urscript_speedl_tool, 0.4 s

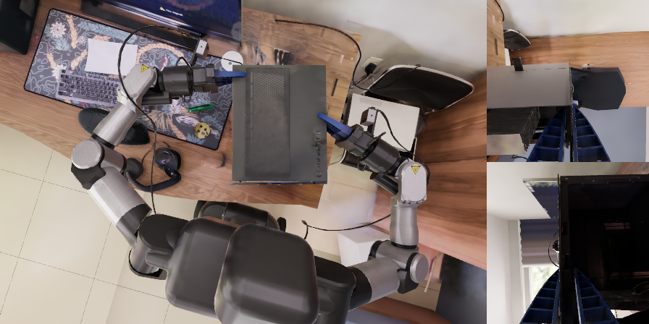R 228 709 168, -82 1 58, 0 100 -2, 19. L -1 703 291, 100 -1 7, -1 -100 -1, 9. Camera 1076, 0 100 6, 100 0 0

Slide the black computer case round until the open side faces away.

speedl(in_tool([0.047, 0.000, 0.010, 0.00, 0.00, 0.00]), a=5) # right
rq_move(255) # right
speedl(in_tool([0.006, 0.000, 0.003, 0.00, 0.00, 0.00]), a=5) # left
rq_move(255) # left
